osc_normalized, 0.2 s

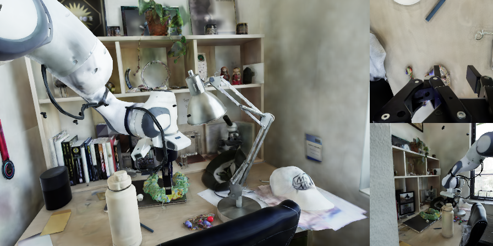R 658 -7 155, 6 6 -100, 89 45 8, 41. Camera 63 -385 523, 88 44 -19, 43 -90 -6

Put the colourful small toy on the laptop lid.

[-0.070, -0.155, -0.075, 0.003, 0.002, -0.037, 0.07]
